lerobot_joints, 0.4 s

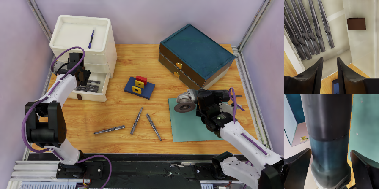R joints 24 59 32 -16 34 107, 307 -245 145, 78 -28 -57, -59 0 -81, 71. L joints -1 95 68 -27 -17 -70, 424 320 132, 56 29 -77, 82 -33 47, 22. Camera -158 15 971, 50 2 -86, 1 -100 -1
{"right_j1.pos": 24.2, "right_j2.pos": 59.0, "right_j3.pos": 31.5, "right_j4.pos": -16.5, "right_j5.pos": 34.4, "right_j6.pos": 107.1, "right_grip.pos": 83, "left_j1.pos": -0.6, "left_j2.pos": 94.5, "left_j3.pos": 68.2, "left_j4.pos": -27.2, "left_j5.pos": -17.5, "left_j6.pos": -70.2, "left_grip.pos": 25}

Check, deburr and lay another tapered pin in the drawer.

{"right_j1.pos": 24.2, "right_j2.pos": 58.8, "right_j3.pos": 31.4, "right_j4.pos": -12.2, "right_j5.pos": 34.5, "right_j6.pos": 107.0, "right_grip.pos": 35, "left_j1.pos": -6.8, "left_j2.pos": 85.9, "left_j3.pos": 62.9, "left_j4.pos": -31.5, "left_j5.pos": -13.4, "left_j6.pos": -51.9, "left_grip.pos": 25}
